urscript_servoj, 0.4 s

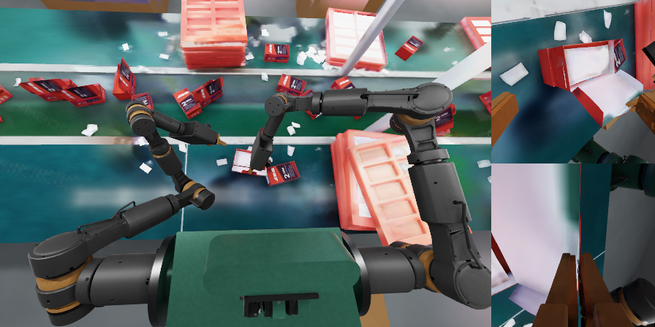R joints 13 95 151 73 148 -63 -23, 297 -9 185, -52 30 -80, -81 14 58, 1. L joints -128 -126 106 -123 -22 142 -35, 392 123 219, 1 -64 -77, -27 -74 61, 72. Camera 108 45 857, 30 -5 -95, -2 -100 5
servoj([0.2190, 1.6551, 2.6426, 1.2682, 2.5830, -1.0962, -0.4061]) # right
rq_move(251) # right
servoj([-2.2312, -2.2015, 1.8482, -2.1495, -0.3849, 2.4820, -0.6146]) # left
rq_move(0) # left

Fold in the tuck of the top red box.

servoj([0.0125, 1.6628, 2.7474, 1.0285, 2.6474, -1.3467, -0.4750]) # right
rq_move(255) # right
